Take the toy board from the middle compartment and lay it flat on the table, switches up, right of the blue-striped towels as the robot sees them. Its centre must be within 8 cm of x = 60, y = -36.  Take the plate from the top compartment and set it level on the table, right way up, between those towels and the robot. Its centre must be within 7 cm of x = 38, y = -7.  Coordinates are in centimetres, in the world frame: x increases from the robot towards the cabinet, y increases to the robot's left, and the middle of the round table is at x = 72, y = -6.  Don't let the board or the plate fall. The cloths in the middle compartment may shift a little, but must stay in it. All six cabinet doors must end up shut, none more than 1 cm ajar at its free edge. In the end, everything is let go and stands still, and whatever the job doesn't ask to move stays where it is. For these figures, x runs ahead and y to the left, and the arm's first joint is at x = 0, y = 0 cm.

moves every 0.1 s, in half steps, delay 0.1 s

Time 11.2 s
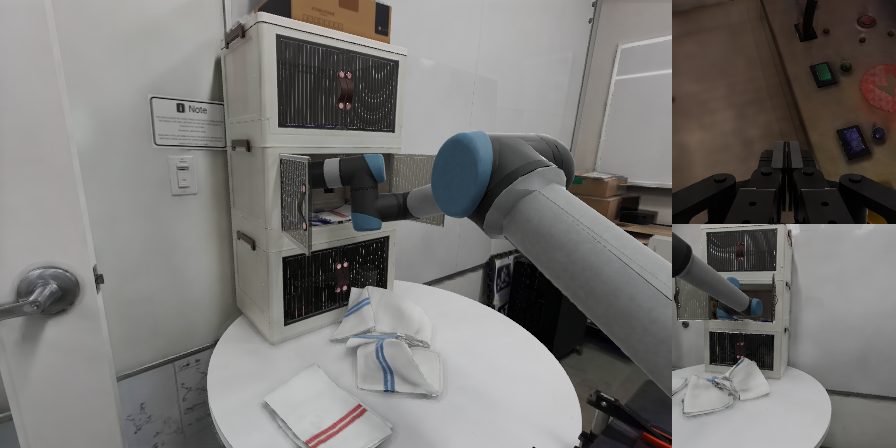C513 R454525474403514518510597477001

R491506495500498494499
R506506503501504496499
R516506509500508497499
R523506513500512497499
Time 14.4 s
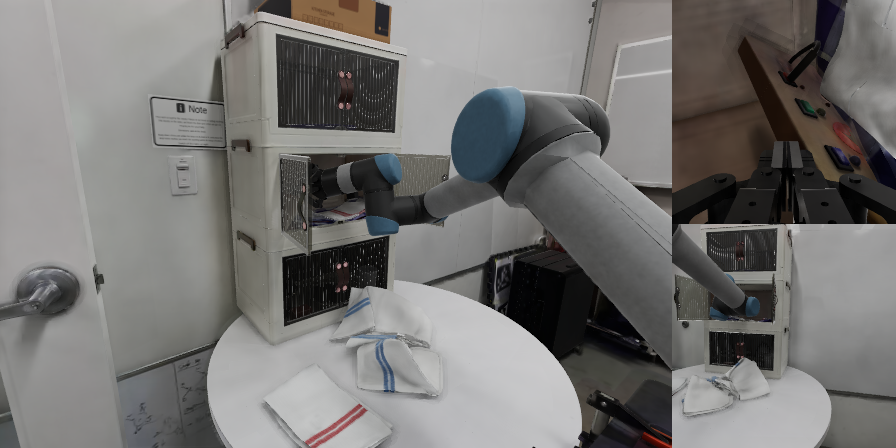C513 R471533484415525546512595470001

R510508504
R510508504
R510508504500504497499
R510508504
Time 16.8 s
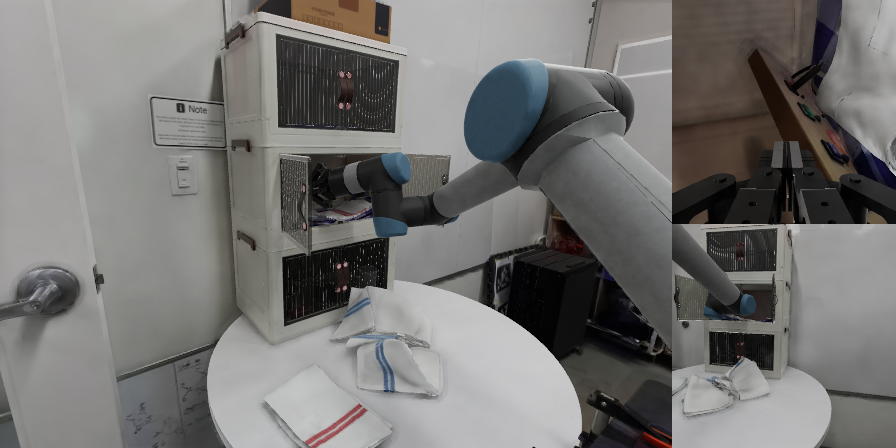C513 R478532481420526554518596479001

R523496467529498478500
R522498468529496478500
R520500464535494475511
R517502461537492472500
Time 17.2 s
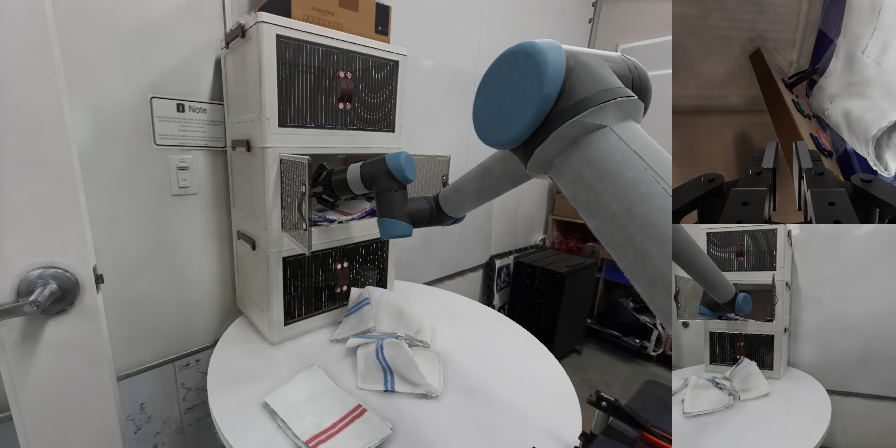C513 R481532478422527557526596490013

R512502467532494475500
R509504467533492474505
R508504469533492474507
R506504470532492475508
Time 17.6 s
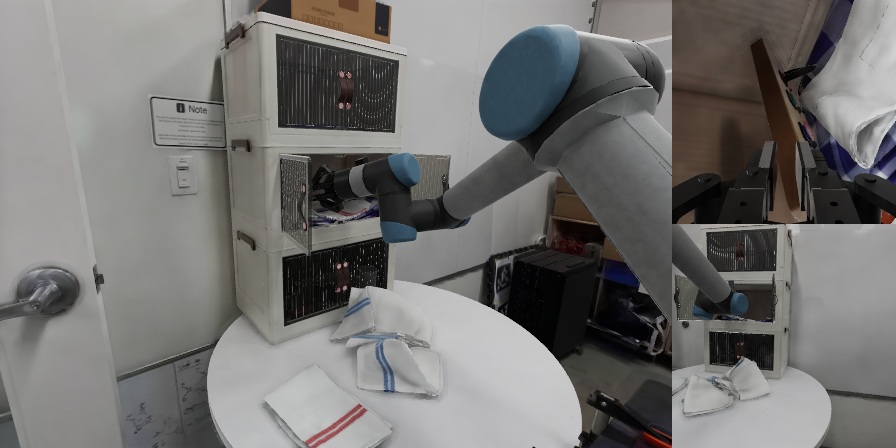C513 R483533474424528558537593504012

R506504470530492476516
R508504471529492478511
R506502473528494479508
R506502476525494479508
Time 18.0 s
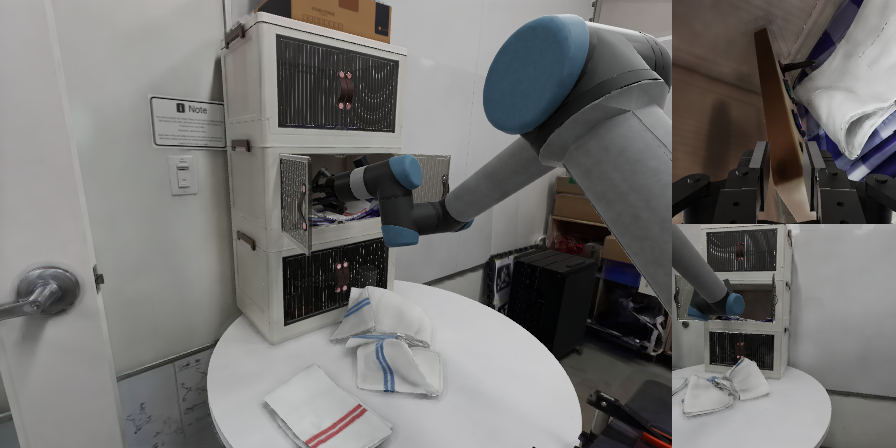C513 R484535470424528559545588516023

R505500477523494481512
R504500479522494482509
R504500481521494484509
R504500481519496485509
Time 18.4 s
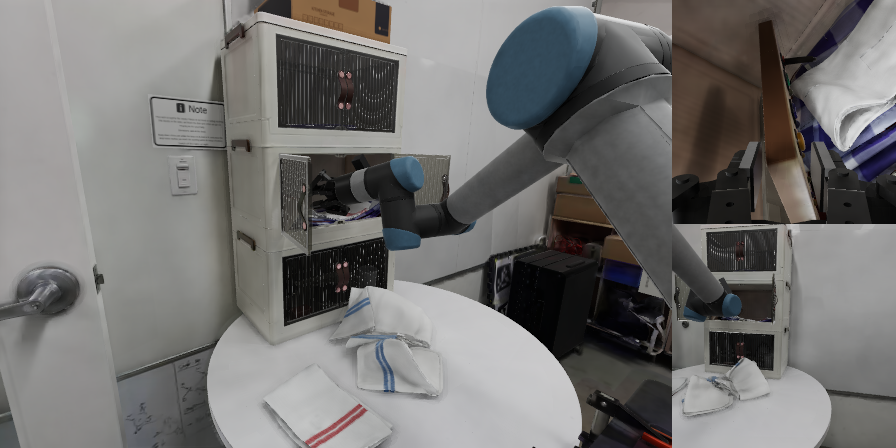C513 R484536468425529560552582525031

R504498484517496488500
R504498484515496490500
R502498486514498491500
R502496489511498491508
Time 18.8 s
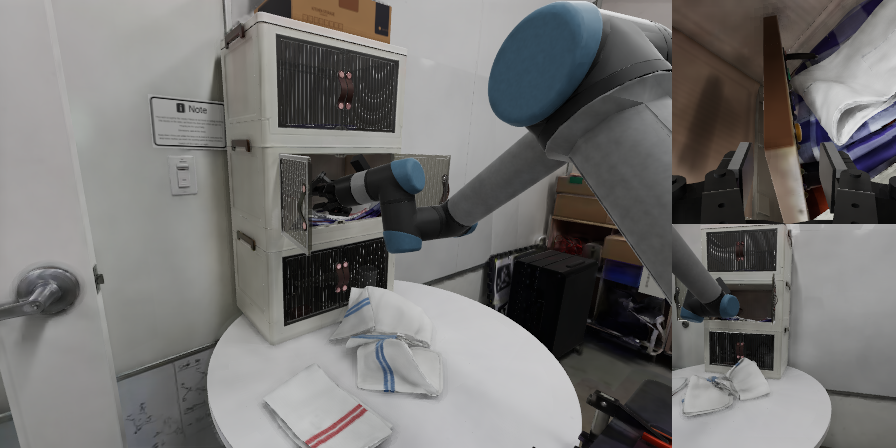C513 R484537466426529560556577532037

R502496489511498491508
R501496490510498493508
R501496490510498493508
R503496491510498493500
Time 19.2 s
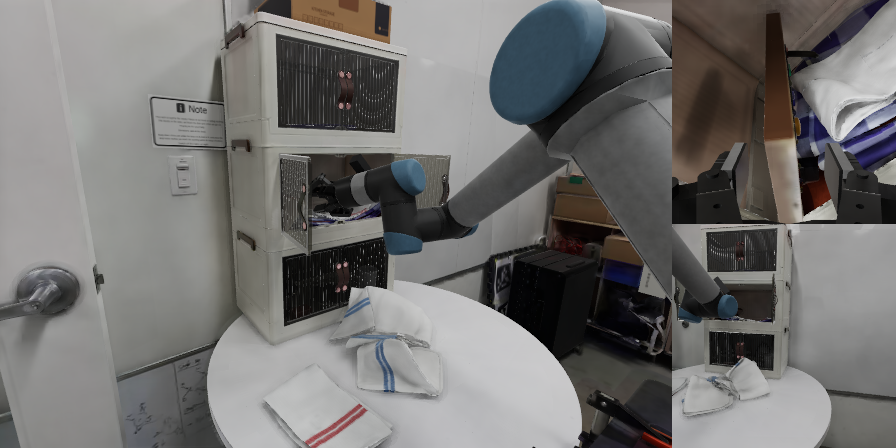C513 R485537465426529561558574535044

R503496491510498493500
R503496491510498493500
R503496491508498494500
R501496490508498494500
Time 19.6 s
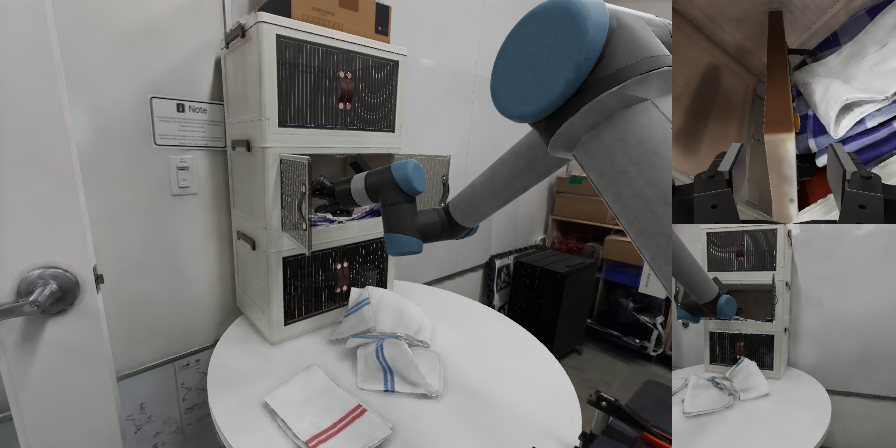C513 R485538464426529561560571538045

R501496490510498495500
R501496490511498494500
R503496491511498494500
R503494491508498494500
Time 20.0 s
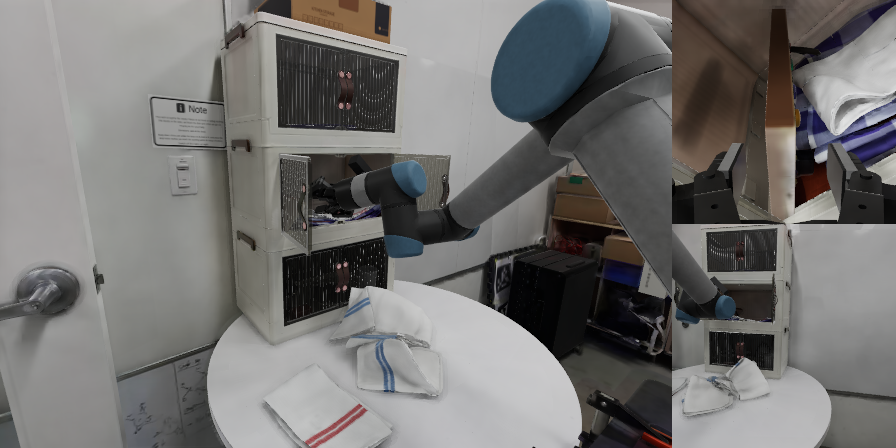C513 R485538463427529561561568541045

R503494494506498497500
R501494496
R500494497
R501492499
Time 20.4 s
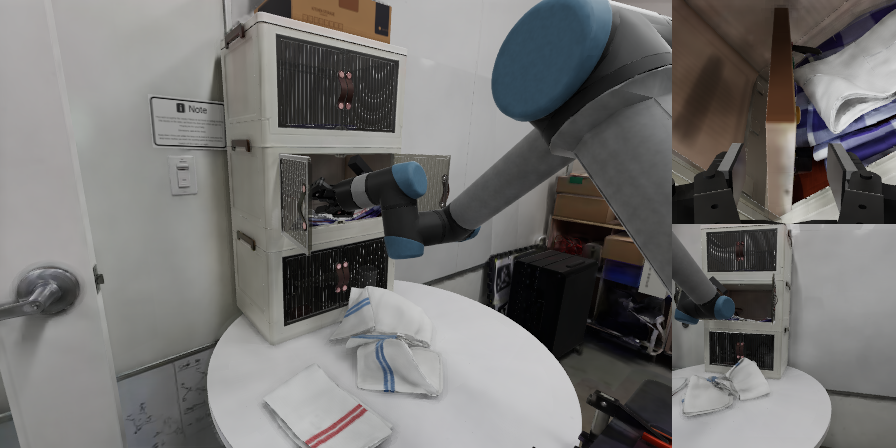C513 R485538462427529562562566543045

R501492499
R501494499
hold
hold
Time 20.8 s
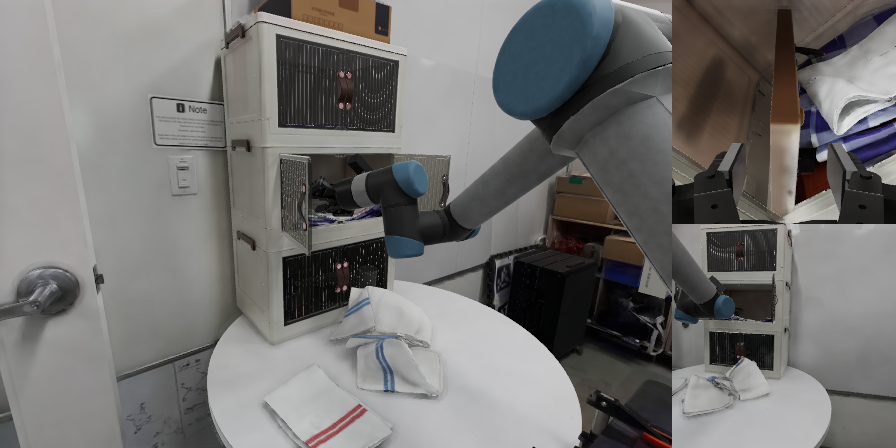C513 R485537462426528562562566544045

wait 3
R492504509
R486508515
R481510520
R477512522
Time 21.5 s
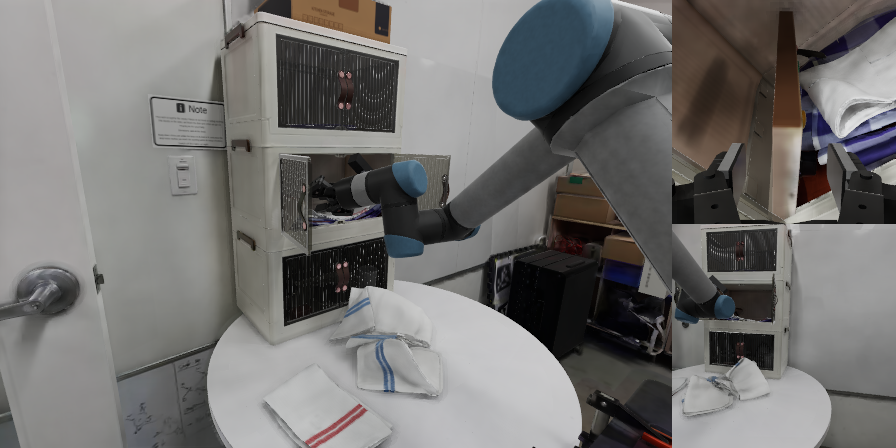C513 R485537462426528562562565544045

R475514521
R475514521497500500500
R477514519
R478514518
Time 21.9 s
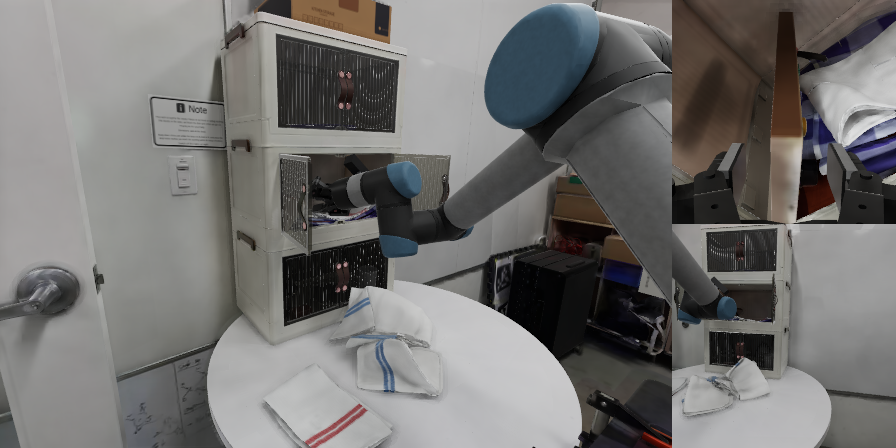C513 R482538465426528562562566544045

R481512515
R482512513
R483512512
R485512510
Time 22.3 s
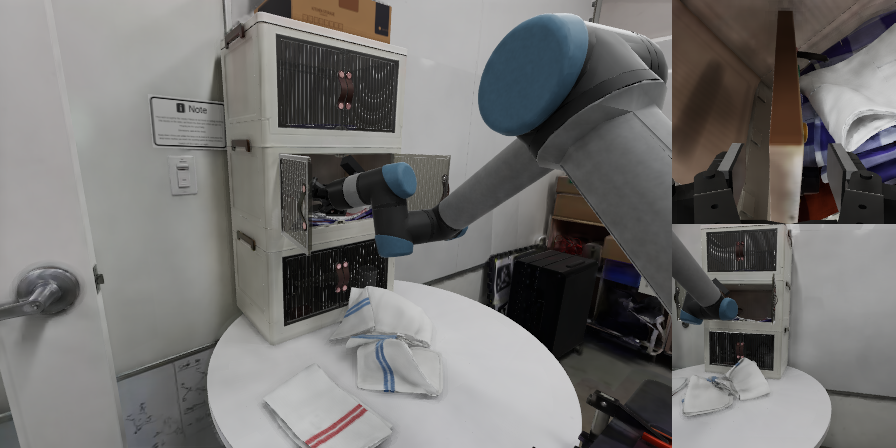C513 R480538467426528561561566543045

R485512510
R486512509
R486512509
R487510507
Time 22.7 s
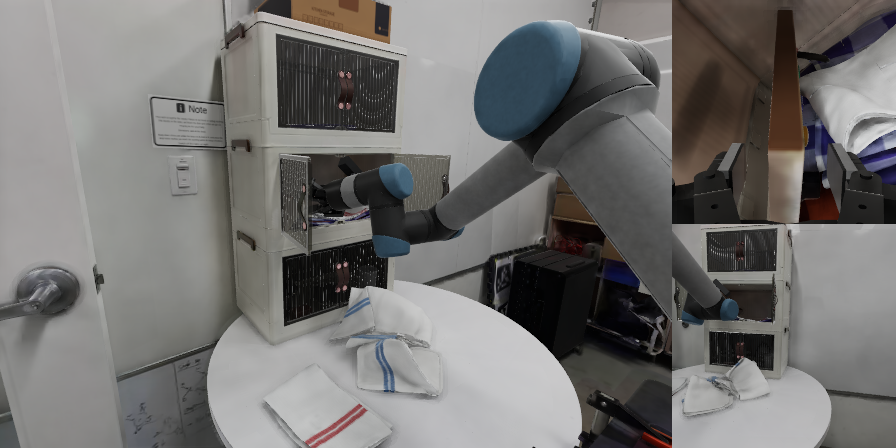C513 R479539468426528561561566543045

R489510506
R489510506
R489510506
R489510506
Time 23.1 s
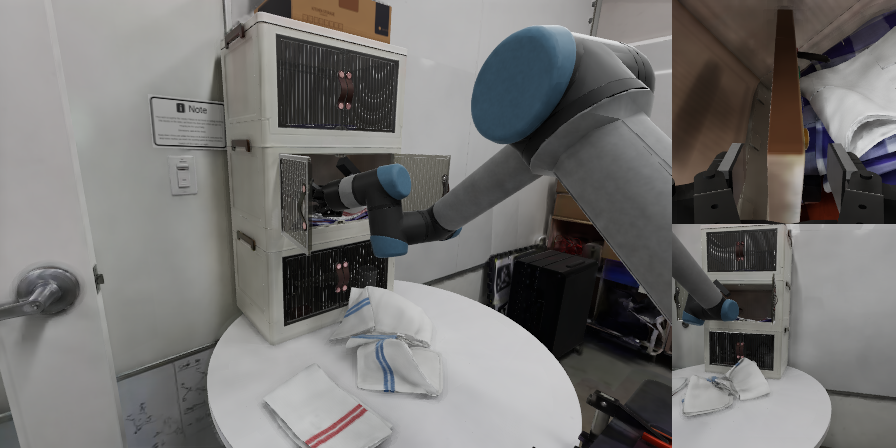C513 R478539469426528561561566543045

R490510505
R490510505
R490510505
R490510505
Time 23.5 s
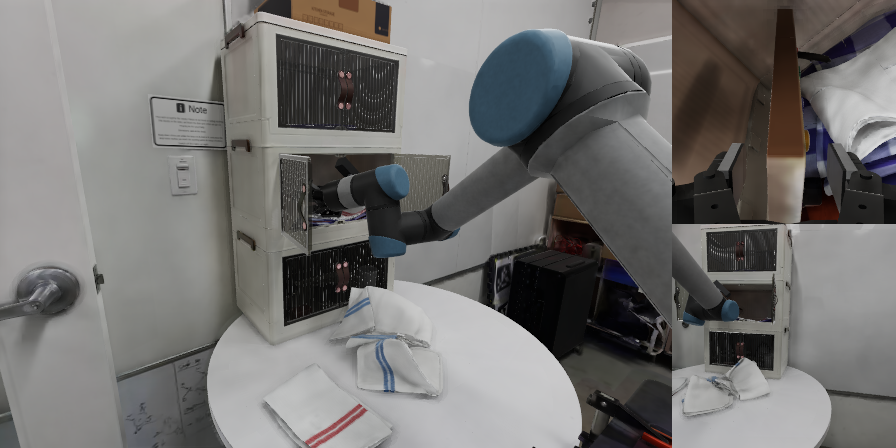C513 R477540469426528561561566543045

R489510506
R489508506
R490508505
R492508503
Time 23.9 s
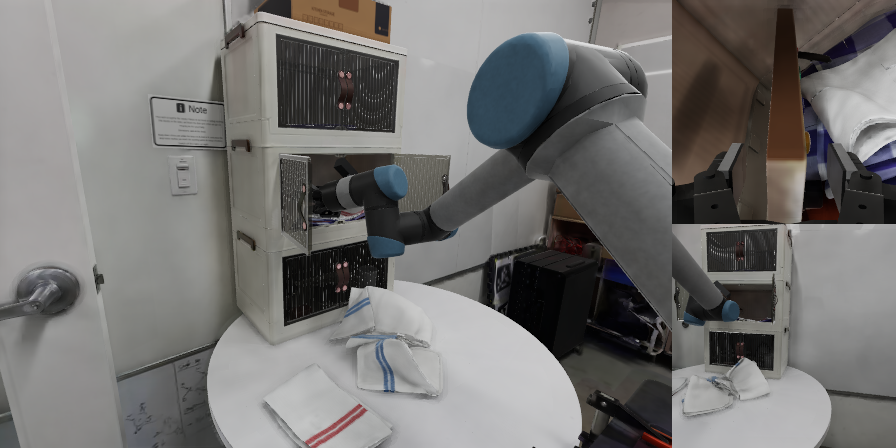C513 R477540470426528561561566543045

R493508502
R493508502
R496508502
R497506500
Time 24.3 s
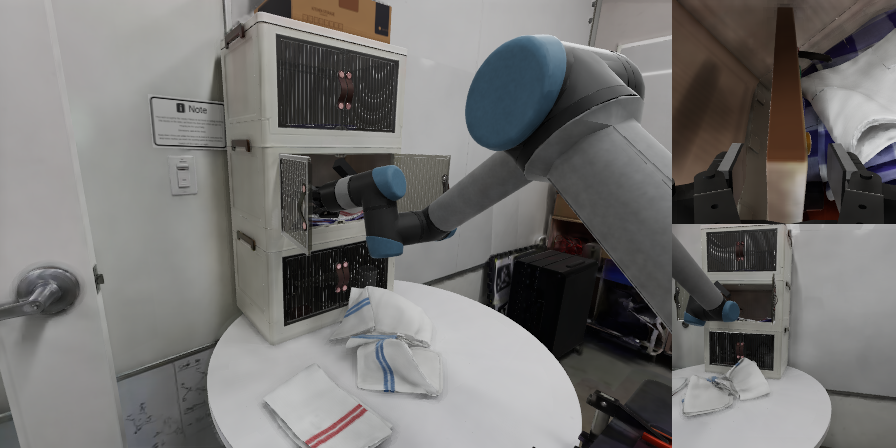C513 R476540470426528561561566543045

hold
hold
hold
R500498500499498501460
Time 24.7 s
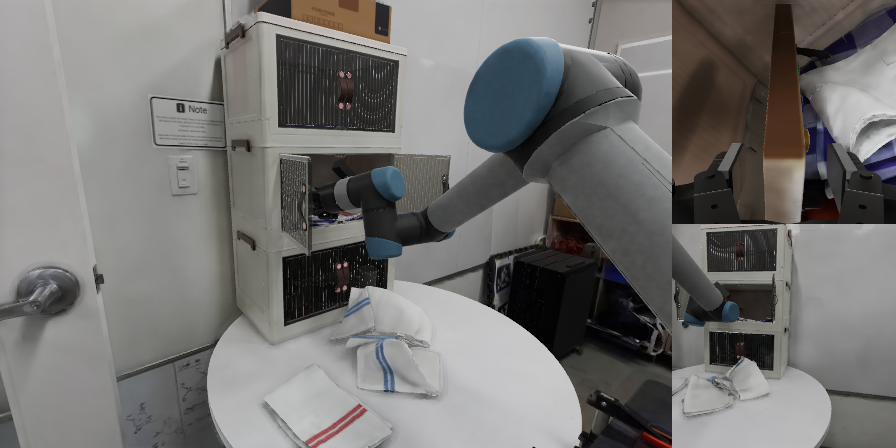C513 R476541470426529561562566543045

R500498500499498501460
R500498500499498501460
hold
R503500503501500501466
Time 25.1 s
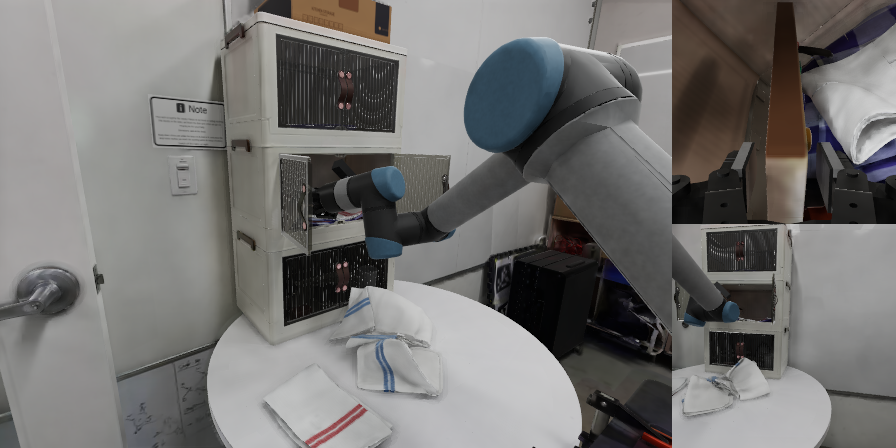C513 R475541470426529561561567543027

R503500503501500501481
R503500503501502501481
R501500501500502500481
hold
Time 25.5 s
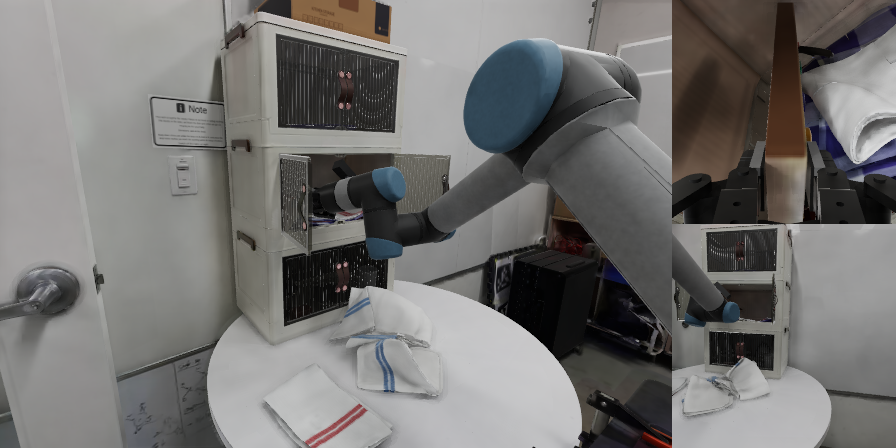C513 R475541470425528560560567543019

hold
hold
hold
hold
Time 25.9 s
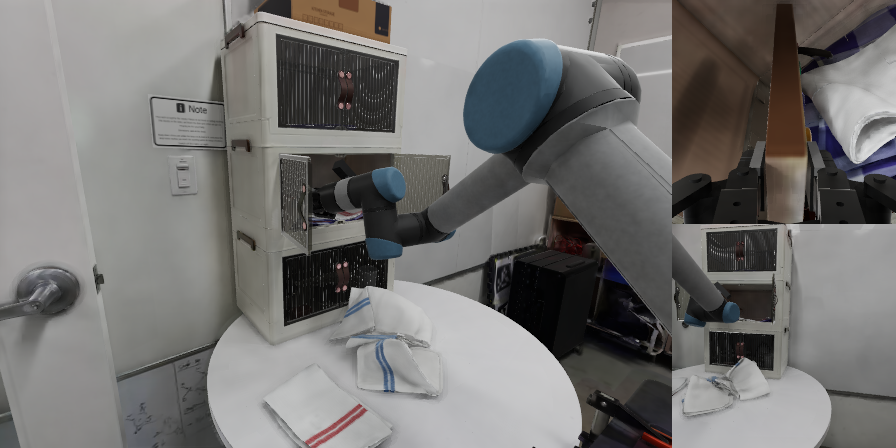C513 R476541470426528561561567543019

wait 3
R507482504
R514464511
R522448515
R527434520
R533428523
R536426526
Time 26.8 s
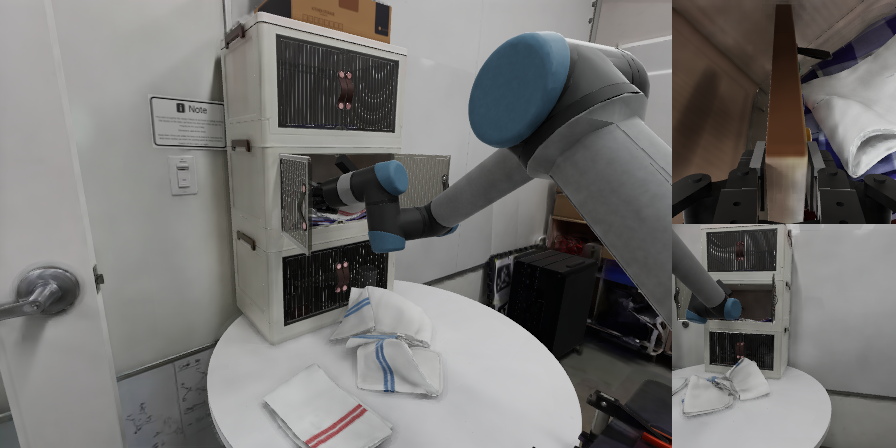C513 R477538472426529561561567542019

R540426527
R542426528
R546428524
R547430520
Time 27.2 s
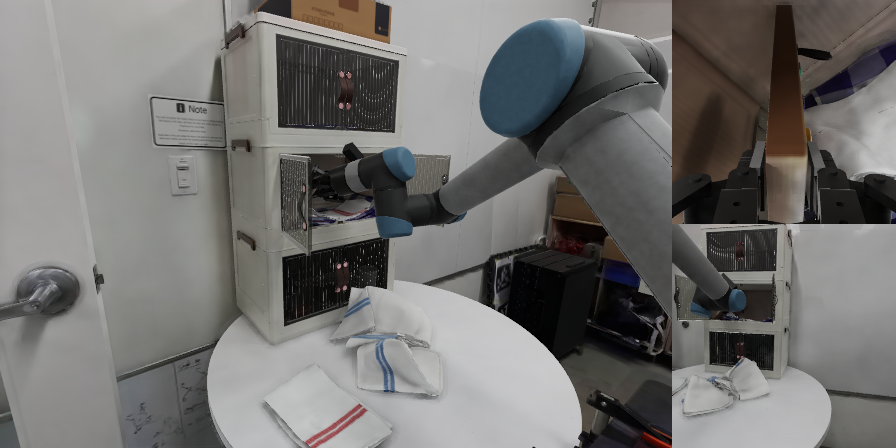C513 R483530476426529561561567542019

R544442503
R538456486
R535470472
R531480464
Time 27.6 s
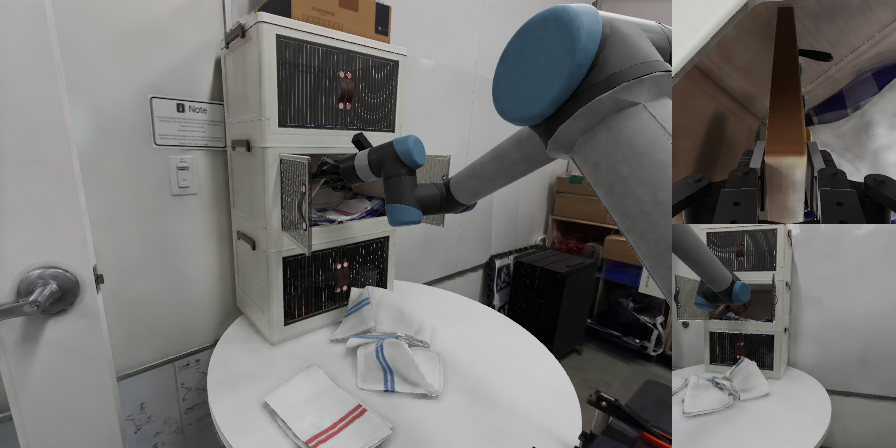C513 R488525477426529561561567542019

R530484459
R530486457
R528486455
R526488458
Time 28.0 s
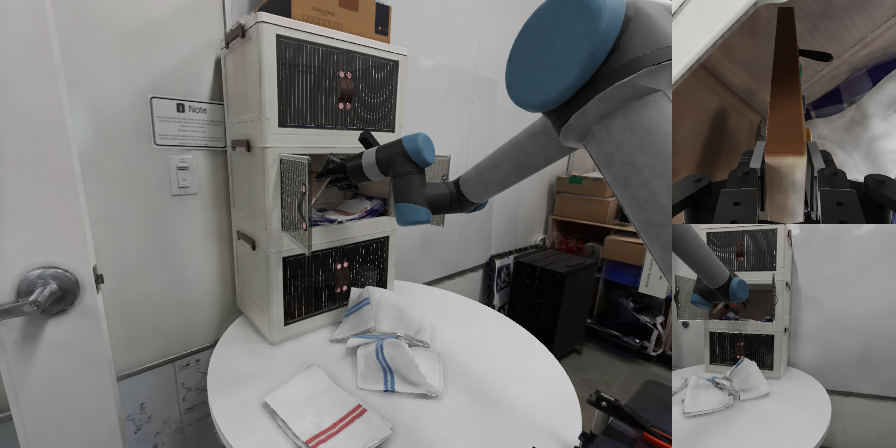C513 R492524473426529561561567542019

R526488458
R526490458
R527490457
R527490457
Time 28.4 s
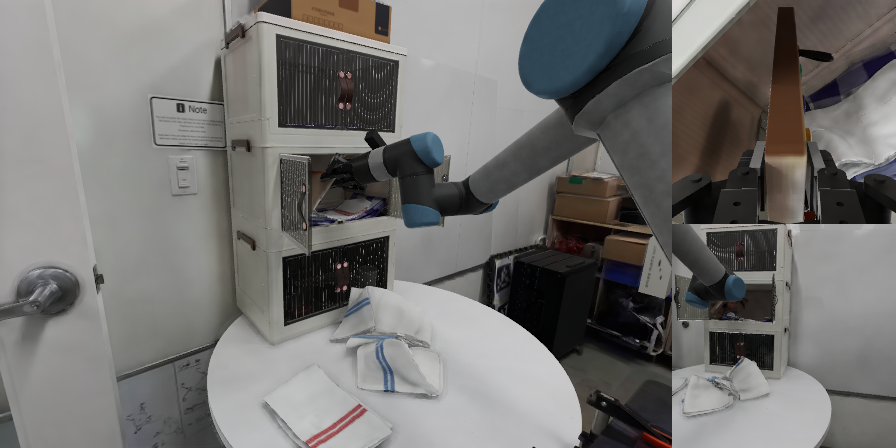C513 R495524469426529561561567542019

R528490455
R528490455
R528490455
R528490455
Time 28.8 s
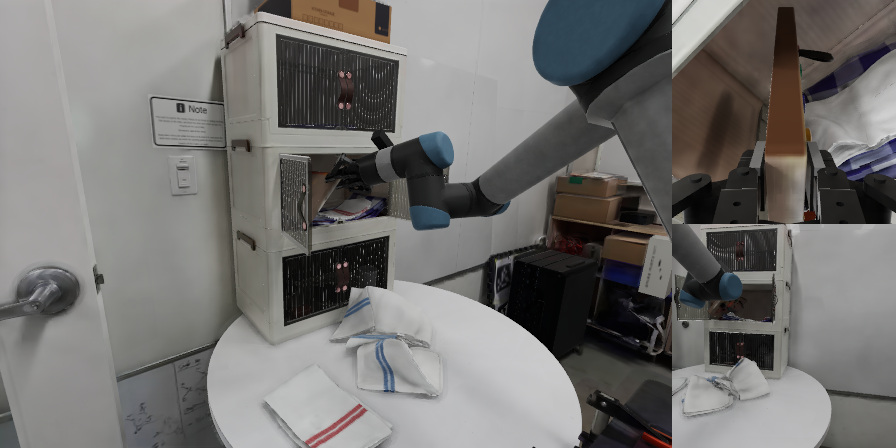C513 R499524464426529561561567542019

R528490455
R527490454
R527492454
R527492454
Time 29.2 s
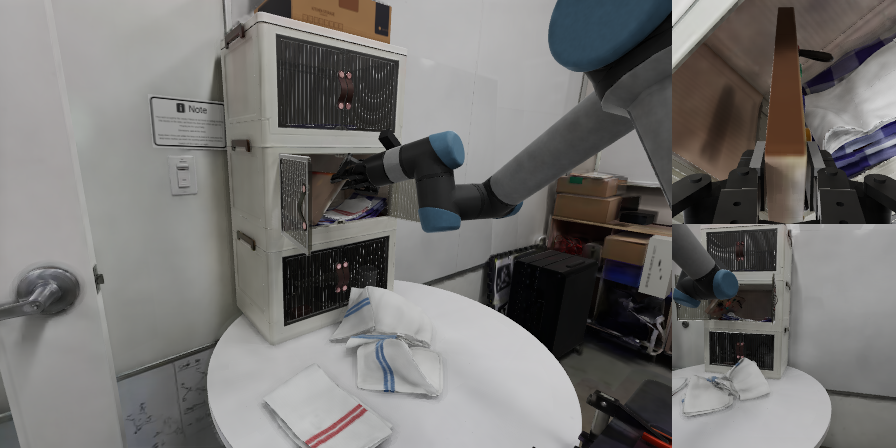C513 R502523459426529561561567542019

R527492454
R527492454
R527492454
R528492455
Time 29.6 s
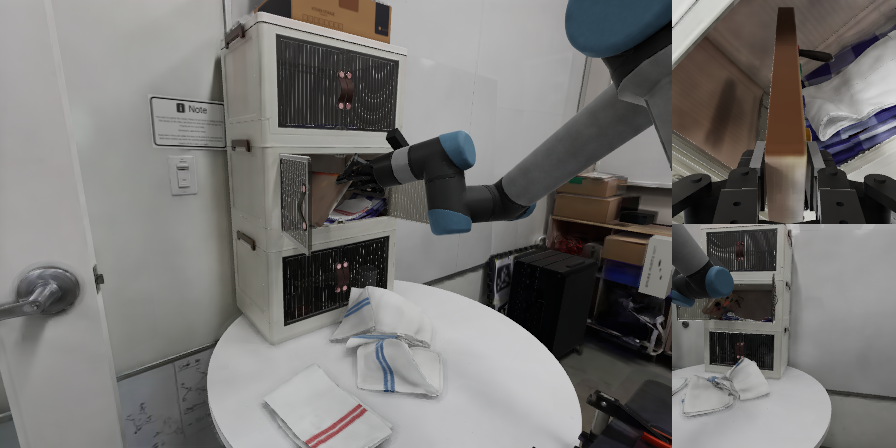C513 R506523455427529561561567542019

R528492455
R528492455
R527492454
R527492454
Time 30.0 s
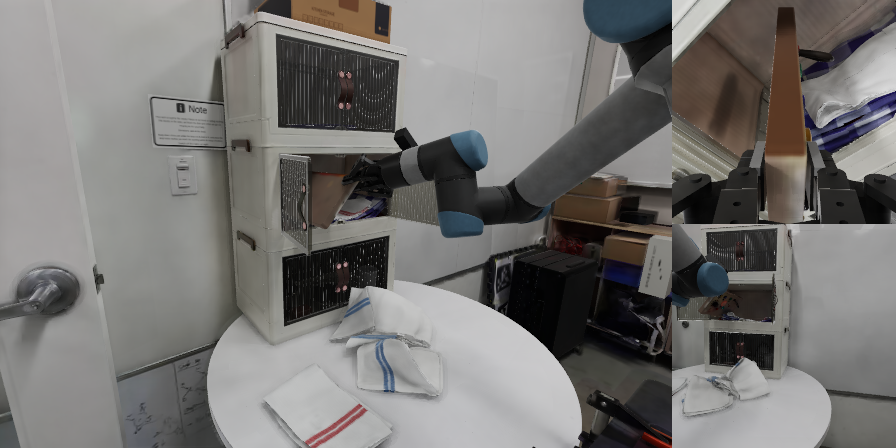C513 R509523450427529561561567542019

R527492454
R527494454
R527494454
R526494455
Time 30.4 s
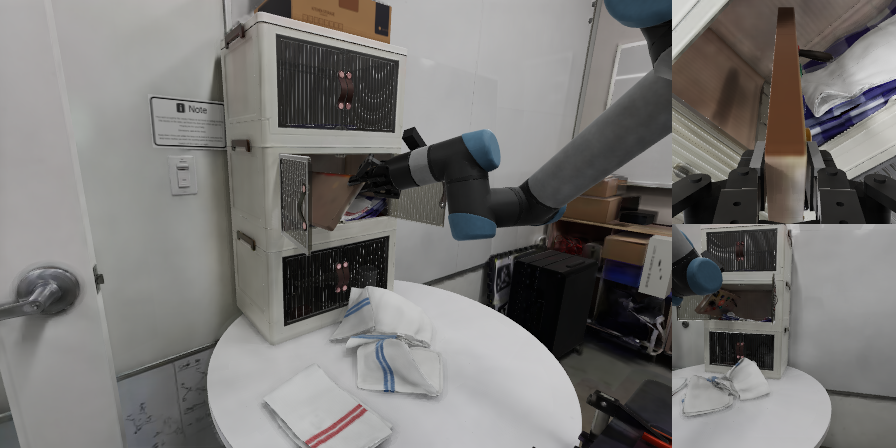C513 R513523446427529561561567542019

R526494455
R527494454
R527494454
R527494454
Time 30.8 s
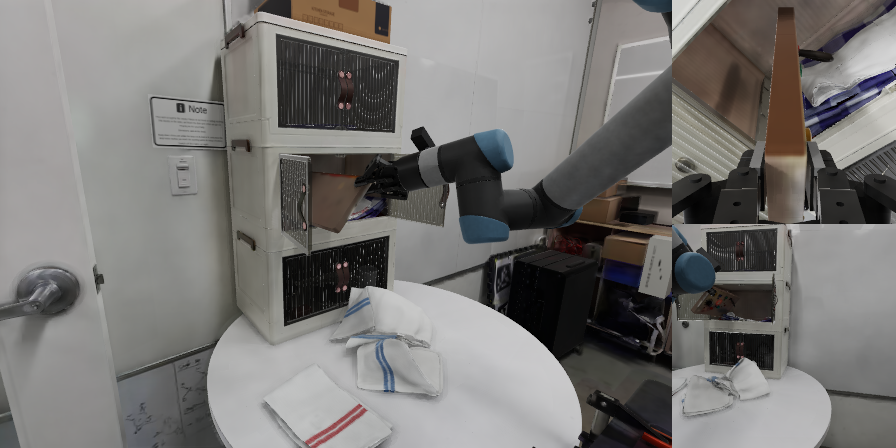C513 R516523441427529561561567542019

R527494454
R527494454
R527494454
R526494455
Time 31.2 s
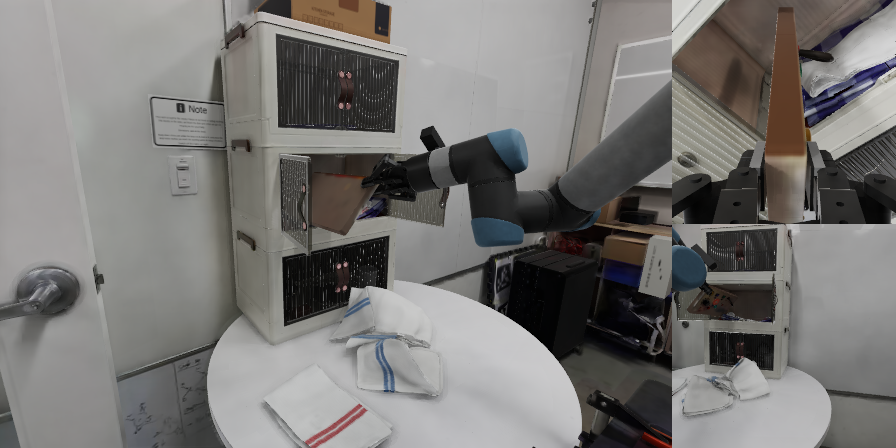C513 R520523436427529561561567542019

R526494455
R527496454
R527496454
R528496455
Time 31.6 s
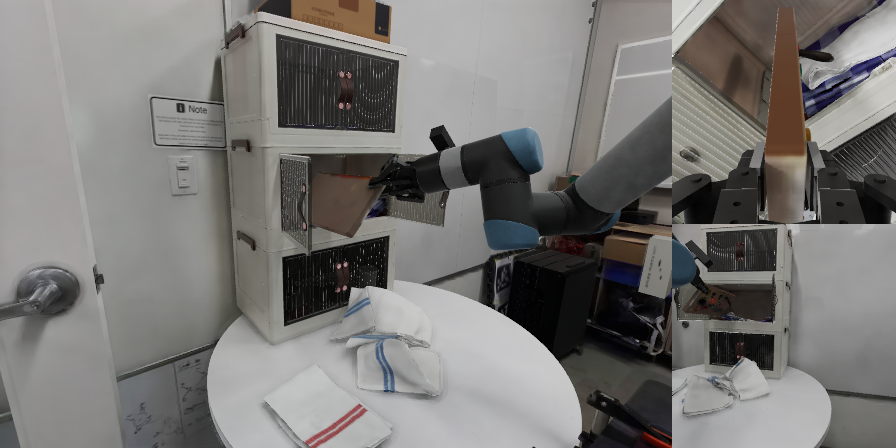C513 R523523431427529561561567542019

R527496454
R527496454
R527496454
R527496454
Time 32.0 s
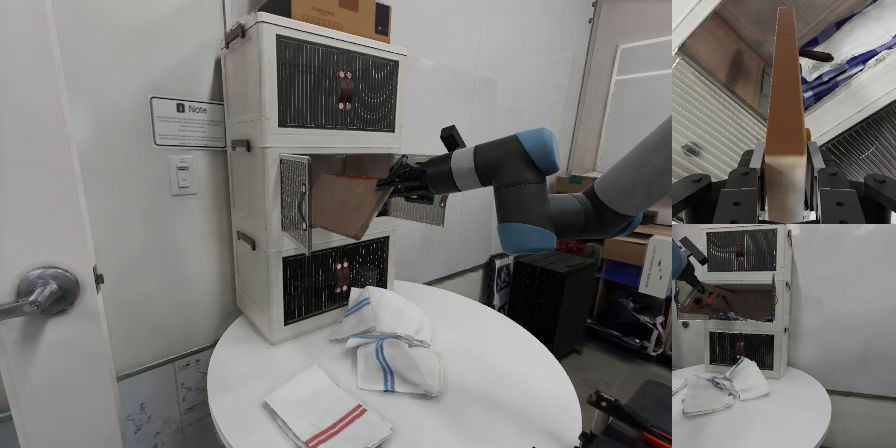C513 R527523426426529561561567542019

R528494455
R528494455
R527494454
R527494454
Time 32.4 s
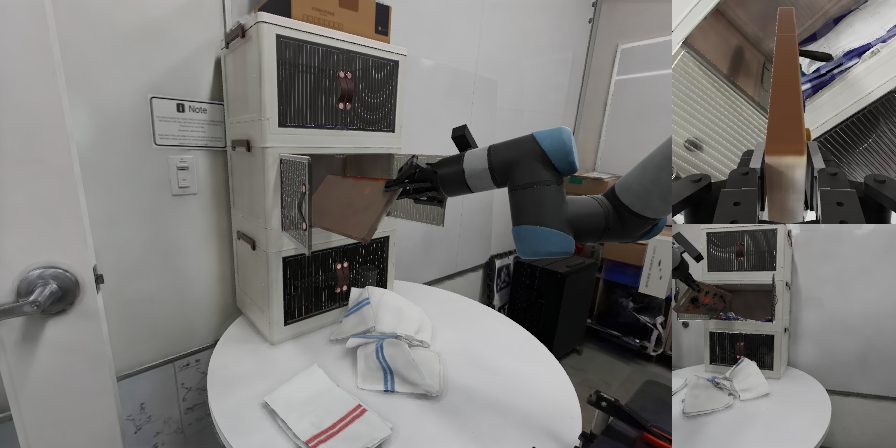C513 R531523422426529561561567542019

R527496454
R527496454
R526496455
R526496455
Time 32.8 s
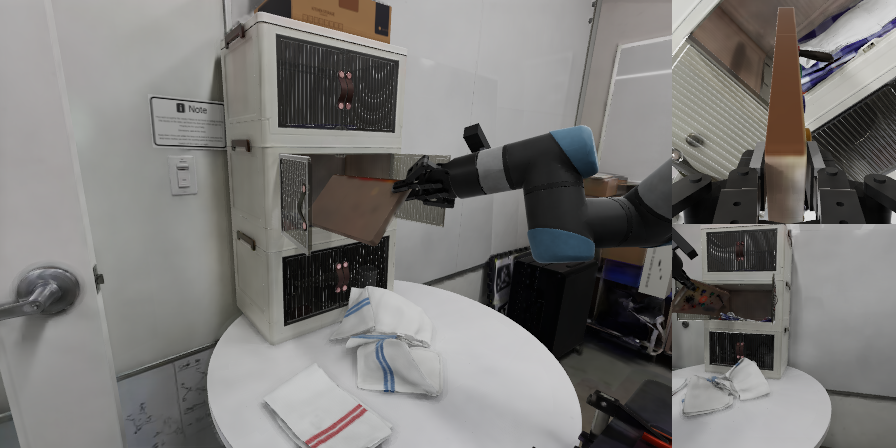C513 R534523417426529561561567542019

R519496465
R517496467
R517498470
R517498470
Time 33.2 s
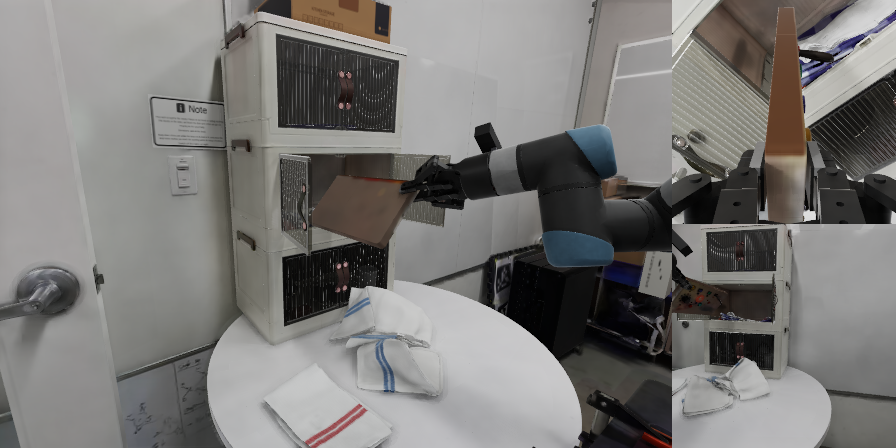C513 R537523413426529561561567542019

R517498470
R515498470
R513498471
R512496473
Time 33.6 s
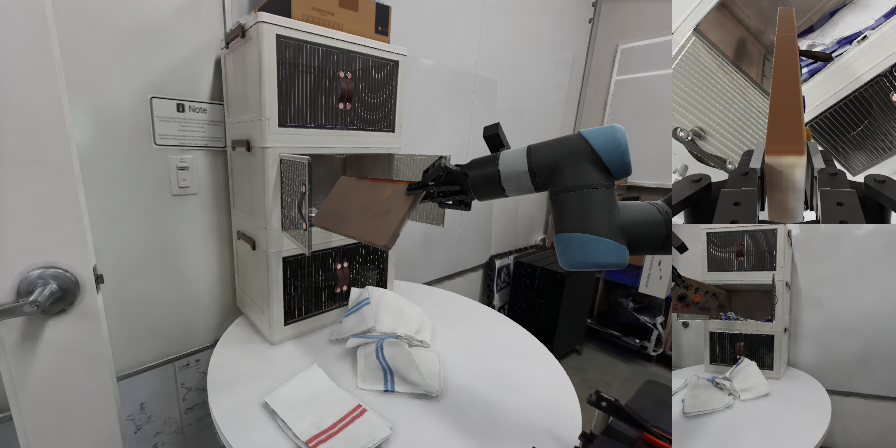C513 R539523410426529561561567542019

R512496476
R509496479
R508498480
R507498481
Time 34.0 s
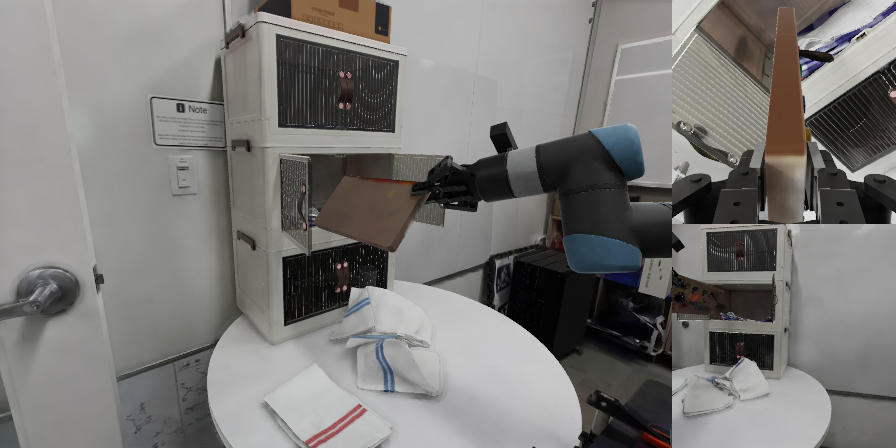C513 R541523408426529561561567542019

R507498481
R505498483
R504498484
R505498486
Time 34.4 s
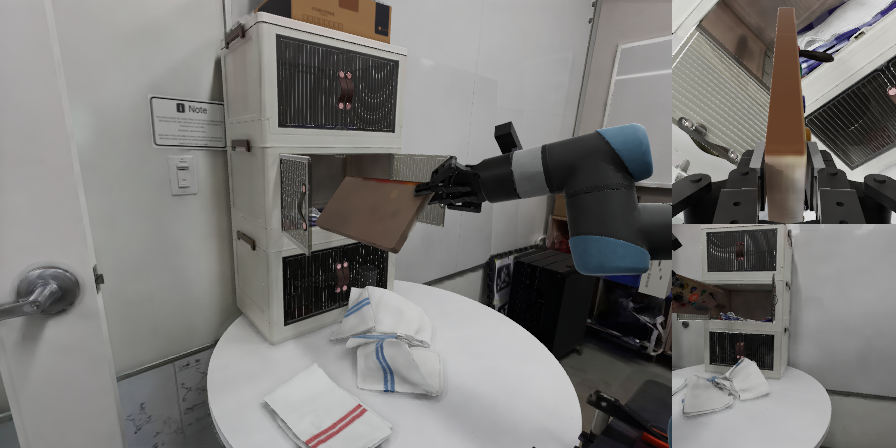C513 R542523406426529561561567542019

R504498487
R504498487
R504498487
R501498487
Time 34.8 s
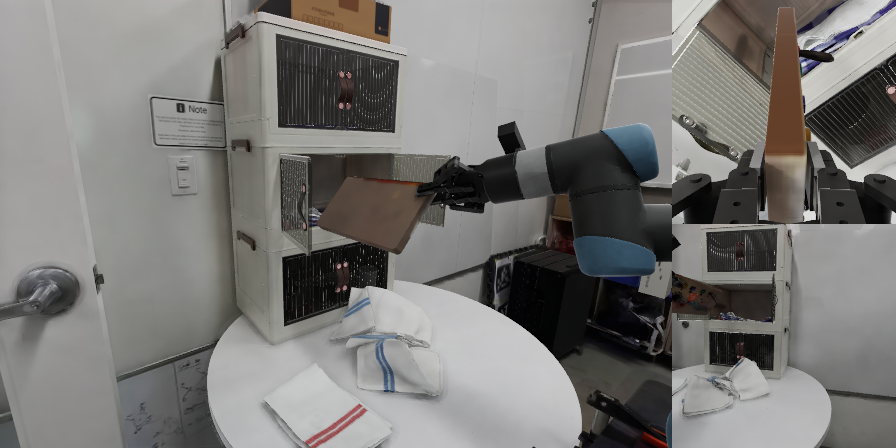C513 R543523405426529561561567542019

R501498487
R501498487
R502498489
R502498489
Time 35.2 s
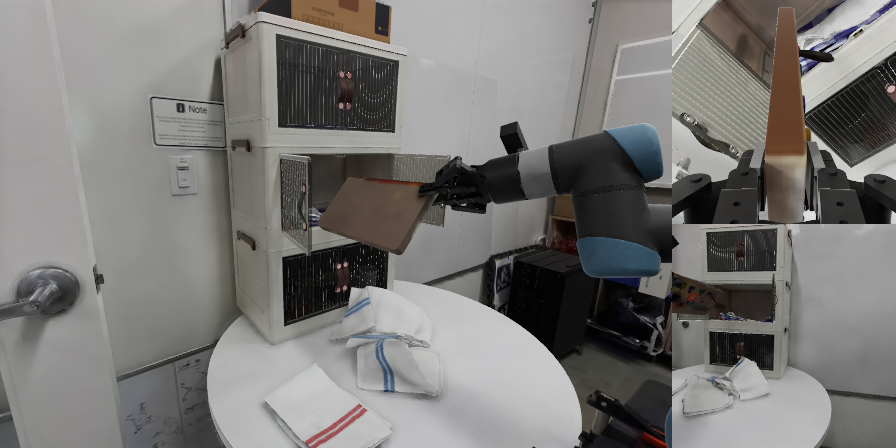C513 R543523404426529561561567542019

R504498487
R502496489
R501496490
R500498492
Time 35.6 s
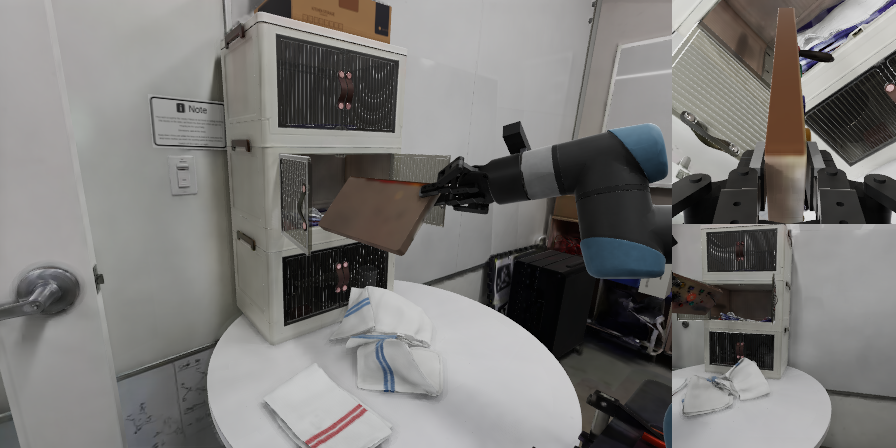C513 R544523403426529561561567542019

R498498493
R498498493
R497498494
R498498496
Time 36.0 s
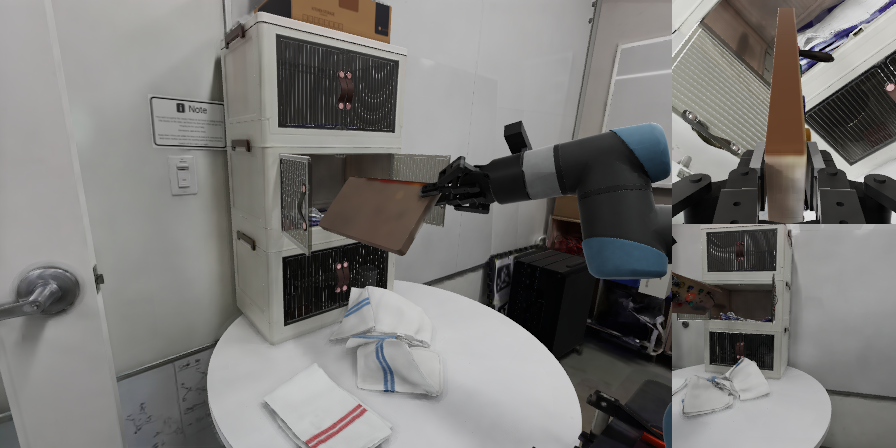C513 R544523403426529561561567542019

hold
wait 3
R502502504501500499490
R503506511505500494490
R508514524508502488490
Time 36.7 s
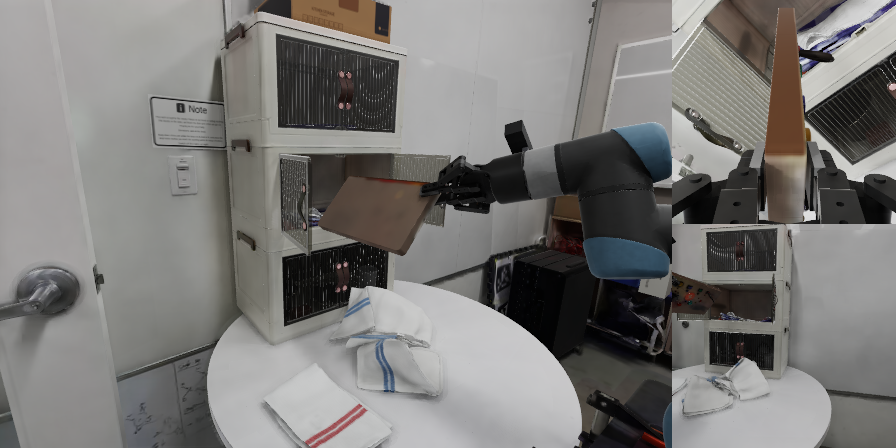C513 R544523402426528561561567543019

R515522539514504480490
R523532557519508471490
R530542573524508462490
R537554587530510454490
